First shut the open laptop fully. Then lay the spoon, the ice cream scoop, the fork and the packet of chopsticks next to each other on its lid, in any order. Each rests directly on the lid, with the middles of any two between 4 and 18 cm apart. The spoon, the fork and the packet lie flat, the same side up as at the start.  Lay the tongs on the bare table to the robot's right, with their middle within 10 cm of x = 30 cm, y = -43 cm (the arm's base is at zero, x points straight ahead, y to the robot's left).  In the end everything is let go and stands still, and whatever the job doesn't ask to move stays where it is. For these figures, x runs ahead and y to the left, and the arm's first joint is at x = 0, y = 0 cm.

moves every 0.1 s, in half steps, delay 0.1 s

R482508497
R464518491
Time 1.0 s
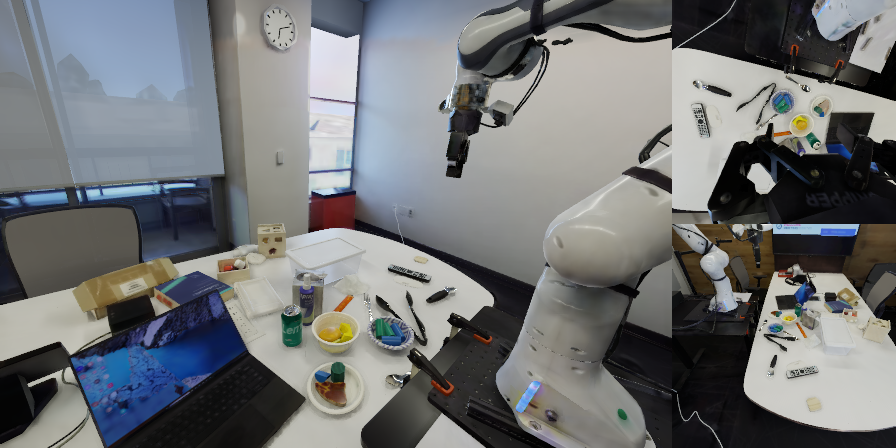C520 R580534427494599486446485417088e631462326

R438530486500496500500
R415538484502492499500
R410538483502492501500
R408540482502486501500
R408540482502482501500
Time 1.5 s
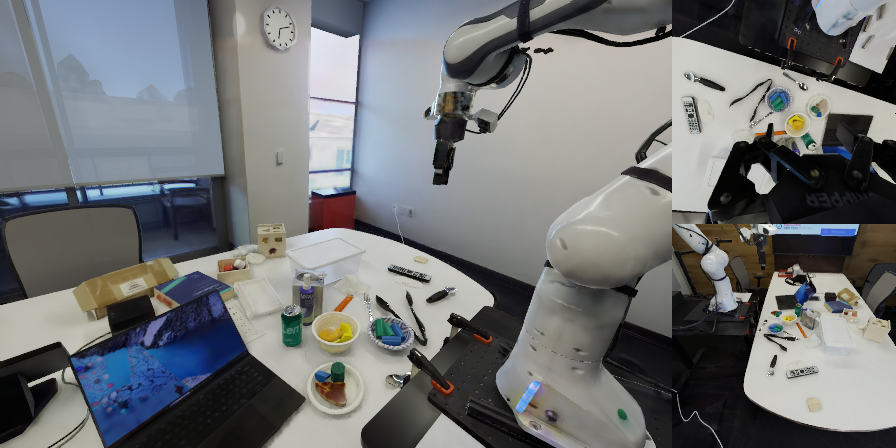C520 R568540424496599486452486414088e629461329

R406542482502480501500
R428530487501484502500
R428532487501480502500
R424532488502476501500
R413538485503470503500
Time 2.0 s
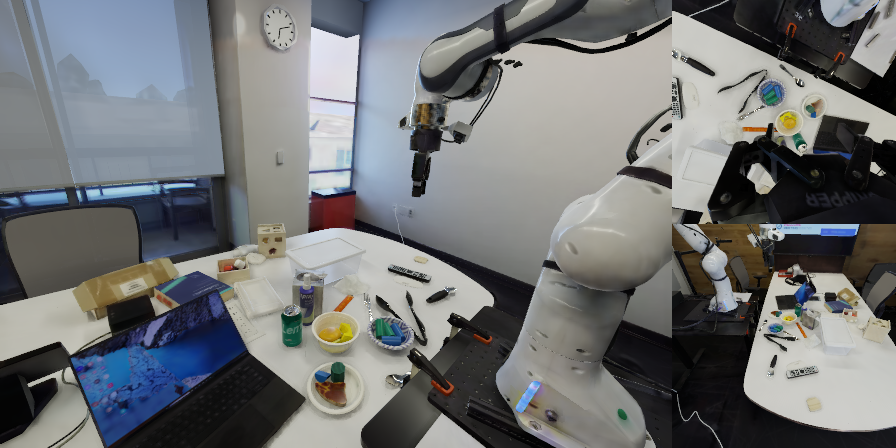C520 R555547421498599487463487408088e625459334

R428530487503476503500
R427532485501476502500
R423534486501474504500
R413538485501470504500
R428530489501476502500
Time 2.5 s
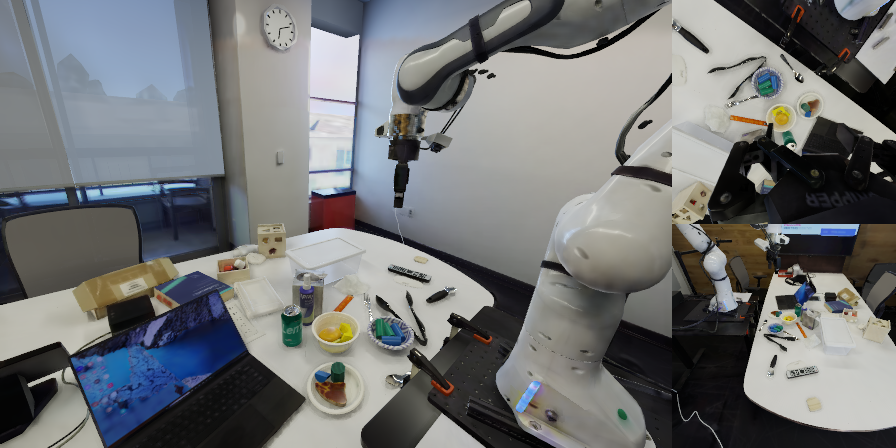C520 R543552419500599488477489403088e621457339

R426532487501474502500
R420530489502472501500
R408532488503468503500
R425524492501476504500
R421526493501476502500
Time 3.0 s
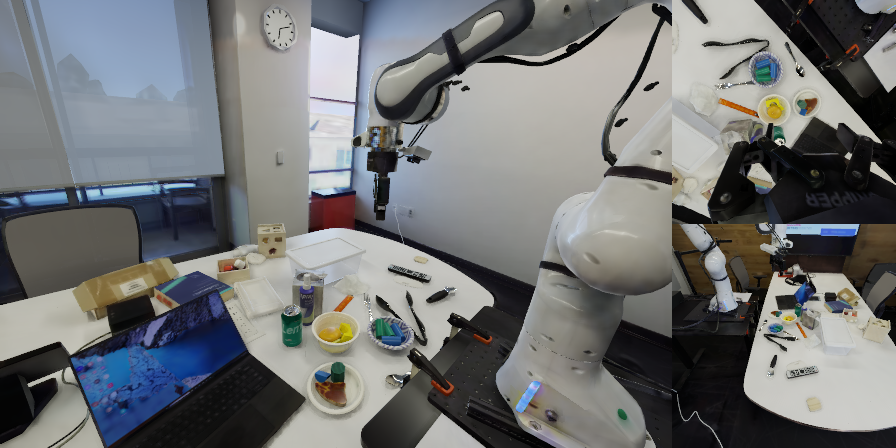C520 R529560415502600491496491400088e613456345

R417528494501472502500
R406532491501468504500
R421526493501476502500
R419528493501476502500
R415530492501472504500
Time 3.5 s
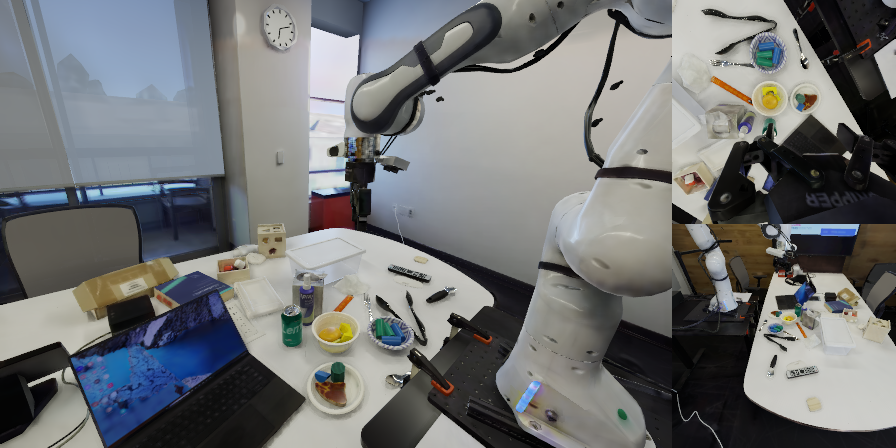C520 R517566412504600493512492401088e604456350

R404534491501468504500
R423526492499476502500
R419530491499476502500
R413530493501474504500
R404534489501470504500
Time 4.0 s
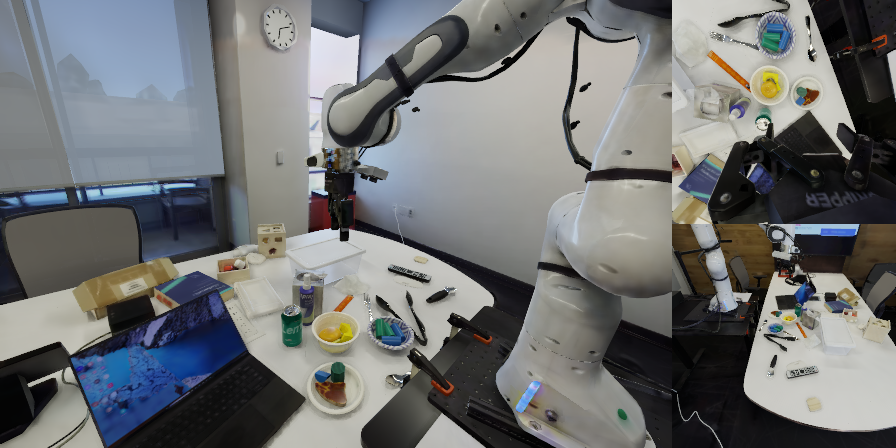C520 R506571410504600494527493404088e594456354

R421528491501476504500
R416530490499474504500
R412532491499472504500
R402536490499468504500
R419528491501476502500
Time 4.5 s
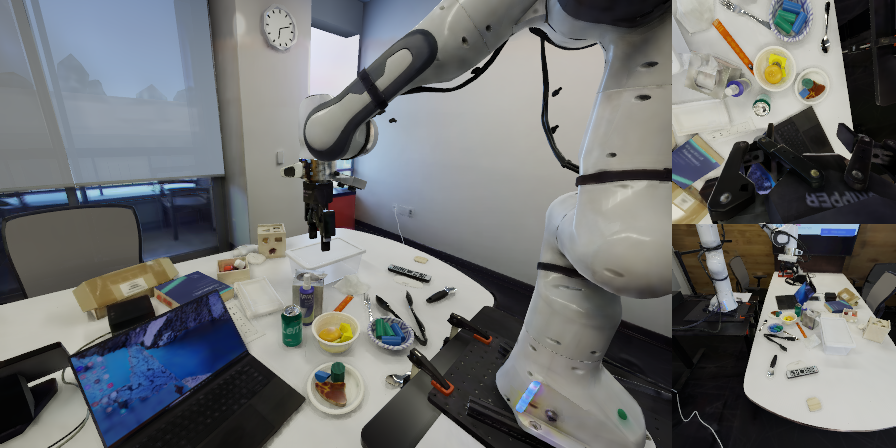C520 R491578408504600497545495411088e583459357

R416532490501476502500
R410534490501474504500
R402536490501468504500
R419528493501476504500
R417532492501474504500
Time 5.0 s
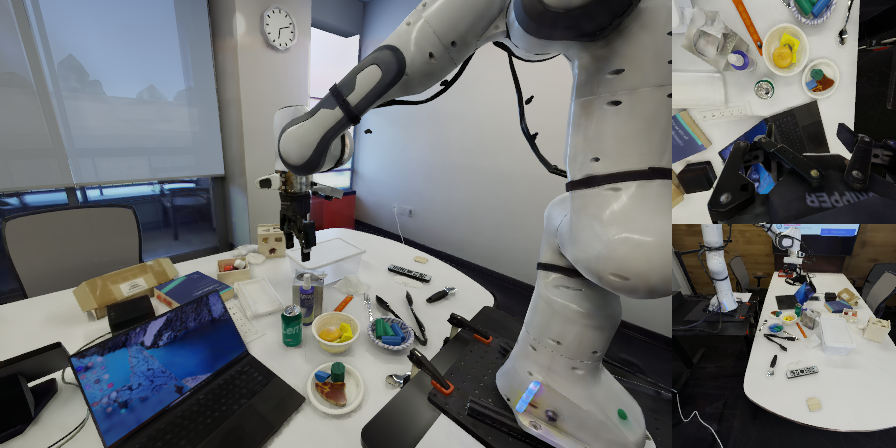C520 R478584405503600498559496419088e572464360

R413534493501472504500
R404536491501468504500
R420530495501476504500
R415532494501476504500
R412536495503476503500
